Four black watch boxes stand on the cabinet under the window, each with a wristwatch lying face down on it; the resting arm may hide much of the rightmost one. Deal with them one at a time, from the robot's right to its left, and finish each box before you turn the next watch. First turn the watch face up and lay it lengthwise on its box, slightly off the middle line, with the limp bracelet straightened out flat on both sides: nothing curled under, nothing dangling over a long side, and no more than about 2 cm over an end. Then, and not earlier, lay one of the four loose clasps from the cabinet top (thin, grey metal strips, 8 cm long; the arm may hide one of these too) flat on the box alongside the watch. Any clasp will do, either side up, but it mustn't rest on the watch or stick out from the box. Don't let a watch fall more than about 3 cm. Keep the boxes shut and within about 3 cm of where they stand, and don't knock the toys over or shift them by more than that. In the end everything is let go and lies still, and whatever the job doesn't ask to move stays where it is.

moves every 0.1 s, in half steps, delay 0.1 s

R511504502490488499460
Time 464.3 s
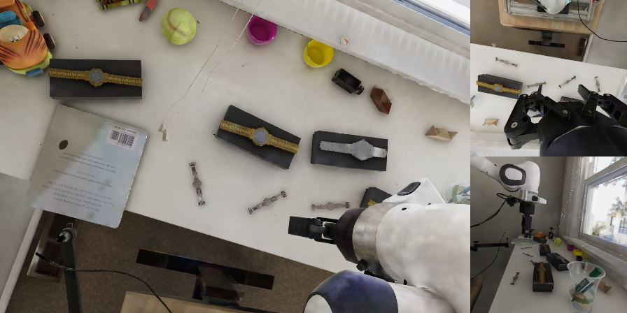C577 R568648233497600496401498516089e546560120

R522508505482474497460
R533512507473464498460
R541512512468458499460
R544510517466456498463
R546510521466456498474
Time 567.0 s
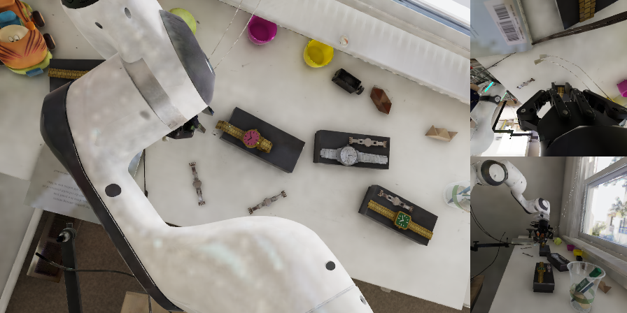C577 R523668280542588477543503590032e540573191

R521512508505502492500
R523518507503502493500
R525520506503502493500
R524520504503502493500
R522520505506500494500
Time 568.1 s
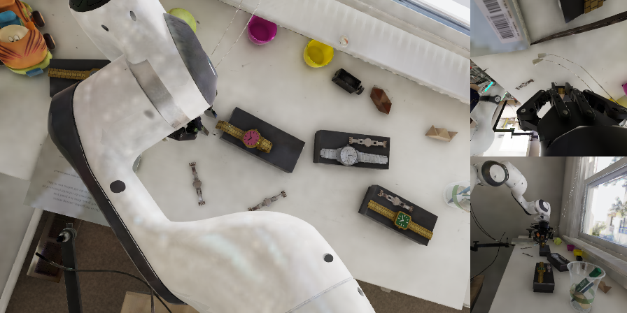C577 R525671280543587475544504590032e540574191

R513512509505500497500
R508508505
R503504501
hold
R496498500
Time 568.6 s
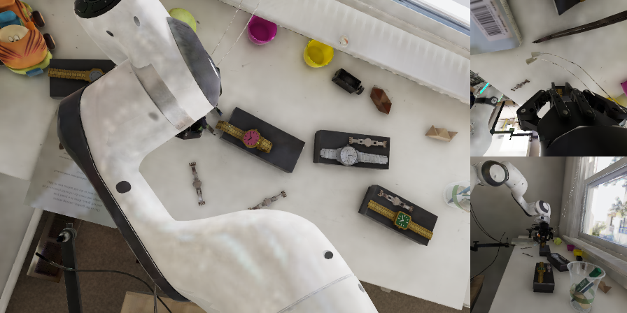C577 R528672281545586478544500590032e541574192

R496498500
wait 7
R505496497
R511494495
R515492493
R515492490
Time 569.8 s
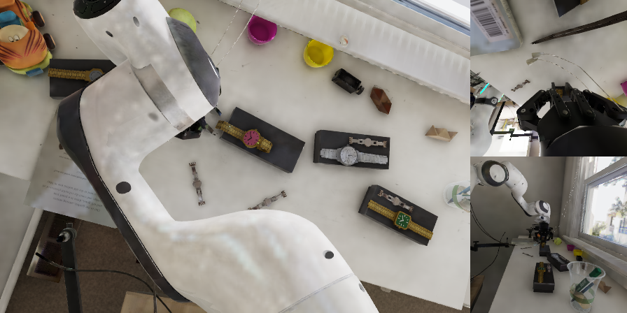C577 R528672281545587478544500590032e541574192

R511492491
R508494490
R505494490
R505494490
R505494490
R504494491
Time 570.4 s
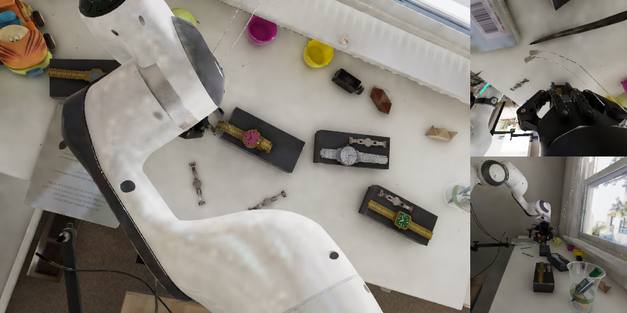C577 R529672281545586477545500589032e542573191

R503496493
R502498496
hold
hold
hold
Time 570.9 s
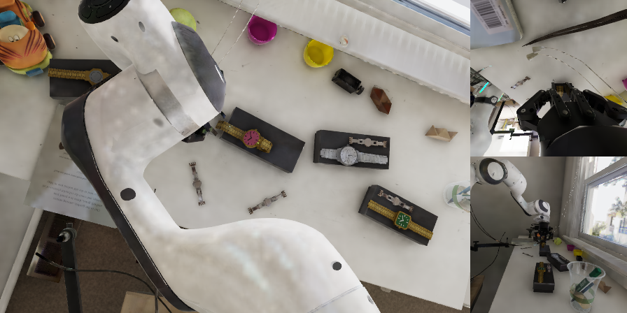C577 R529671280545586478544500590032e542572190

hold
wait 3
R499502503
R501504502
R498504501500500500468
R498504501500500500468
